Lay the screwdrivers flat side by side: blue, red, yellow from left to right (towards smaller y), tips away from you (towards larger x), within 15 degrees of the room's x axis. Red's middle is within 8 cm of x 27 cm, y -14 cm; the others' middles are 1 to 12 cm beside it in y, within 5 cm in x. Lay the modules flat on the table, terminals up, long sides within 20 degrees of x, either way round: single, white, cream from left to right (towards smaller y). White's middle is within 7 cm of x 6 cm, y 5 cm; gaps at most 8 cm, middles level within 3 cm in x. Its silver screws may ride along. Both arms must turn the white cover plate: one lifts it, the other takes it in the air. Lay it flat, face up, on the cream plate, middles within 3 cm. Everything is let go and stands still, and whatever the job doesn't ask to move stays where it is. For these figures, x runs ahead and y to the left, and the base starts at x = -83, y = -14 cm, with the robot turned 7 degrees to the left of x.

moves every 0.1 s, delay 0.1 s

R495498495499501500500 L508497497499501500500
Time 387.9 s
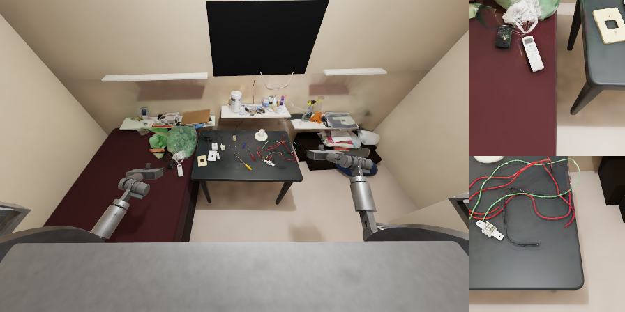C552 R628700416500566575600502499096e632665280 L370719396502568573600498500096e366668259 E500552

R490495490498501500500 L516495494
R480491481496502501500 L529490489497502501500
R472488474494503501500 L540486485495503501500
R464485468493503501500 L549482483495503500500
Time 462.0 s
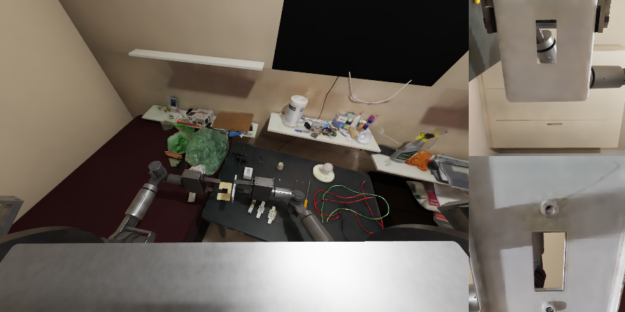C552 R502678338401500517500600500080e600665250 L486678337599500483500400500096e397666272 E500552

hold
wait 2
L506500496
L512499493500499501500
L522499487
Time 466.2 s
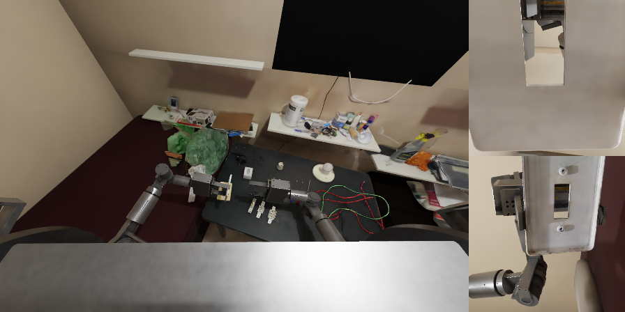C552 R521678335401500516500600500096e611667245 L495683333596522485521402496080e398666269 E500552

R508501499 L495523514504499529500
L495524514505500529500
L495524514505500530500
L495522515505500529500
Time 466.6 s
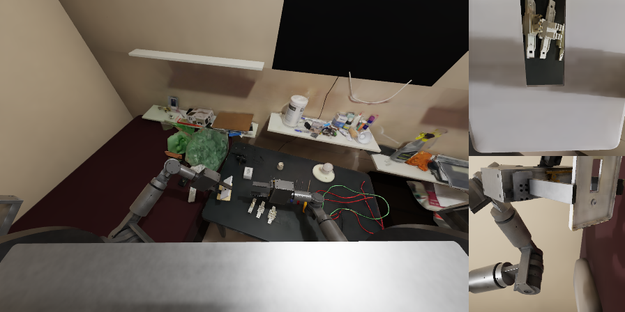C552 R524678334401500517500600500096e614667244 L492696340572569489568427491080e400662280 E500552

L495522515505500529500
L496523515505499529500
L496522515504500529500
L495522515504500530500
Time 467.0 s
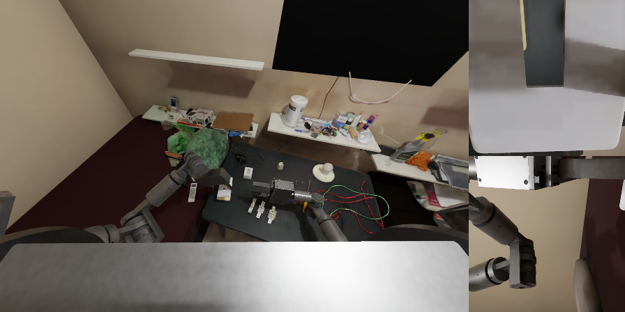C552 R524678334401500517500600500096e614667244 L489706346538592494591461488080e410655290 E500552

L496530514505500527500
L497538512504500524500
L498535506502500513500e522480511
L501530502e505493505
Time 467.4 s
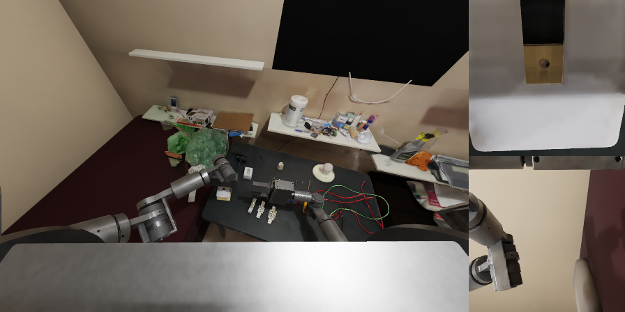C552 R525678334401500517500600500096e614667244 L487721351501600500599499487080e425644298 E500552

L498523501
L499513499
L500506499
hold
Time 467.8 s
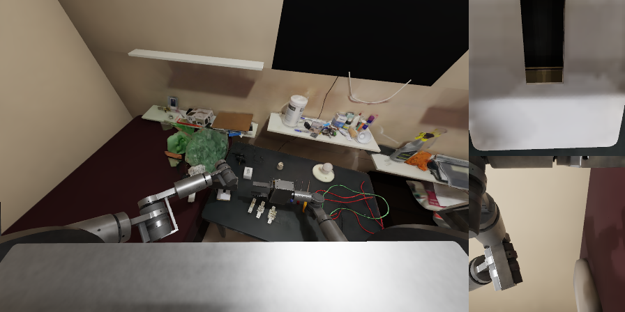C552 R524678334401500517500600500096e614667244 L486729352500600500599500488080e427642299 E500552

hold
hold
L500500500500500500517
L500500500500500500517
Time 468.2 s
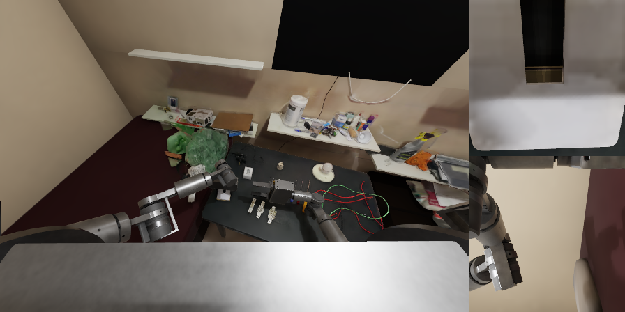C552 R524678334401500517500600500096e614667244 L487729352500600500599500487092e427642299 E500552

L500501500500500500504
hold
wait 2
L500493500
L501485501
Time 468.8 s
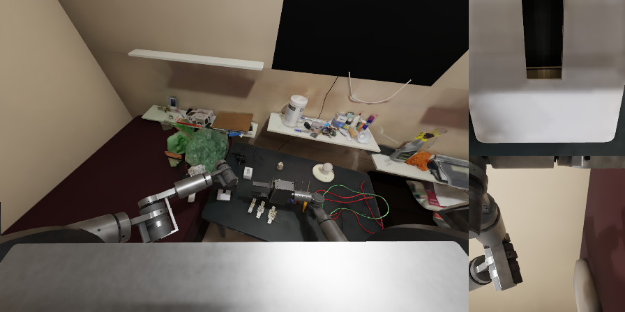C552 R524678334401500517500600500096e614667244 L487728351500600500599500487096e425643298 E500552

L501471502506499499500
L500459502512499498500
L499459501517500497500
L500458501521500497500e476518488
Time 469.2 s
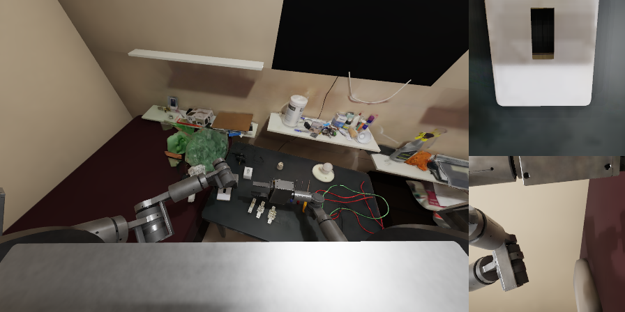C552 R524678334401500517500600500096e614667244 L487711353502598518599500488096e420648296 E500552

L500471499515499498500e482511495
L499483500509500499500
L499492500504500500500
hold
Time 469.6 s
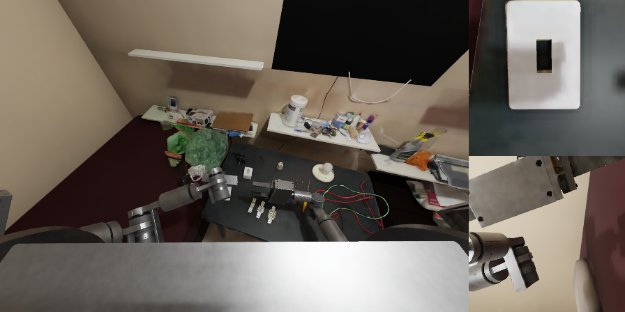C552 R524678334401500517500600500096e614667244 L487702353504594533599500488096e415652293 E500552

hold
hold
hold
hold
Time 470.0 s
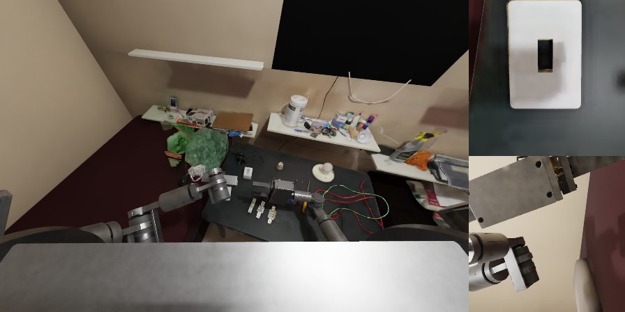C552 R524678334401500517500600500096e614667244 L487702353504594533599500488096e415652293 E500552

hold
hold
hold
hold
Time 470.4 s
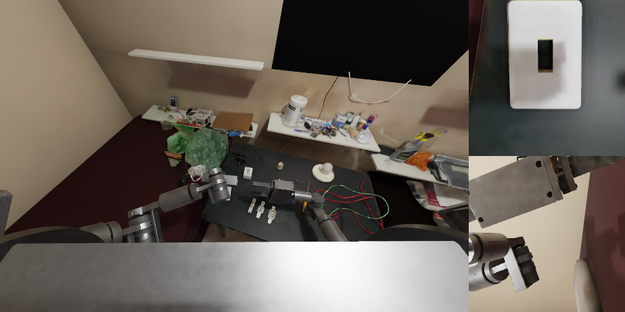C552 R524678334401500517500600500096e614667244 L487702353504594533599500488096e415652293 E500552

hold
hold
hold
hold
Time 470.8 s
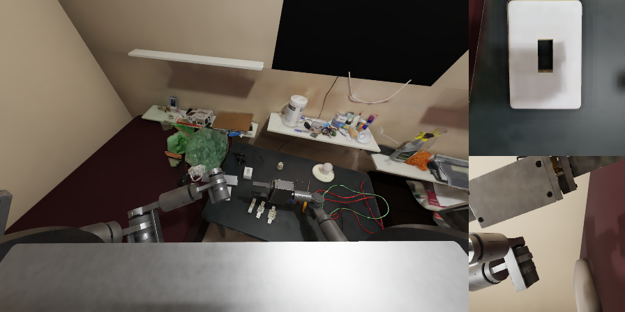C552 R524678334401500517500600500096e614667244 L487702353504594533599500488096e415652293 E500552

done
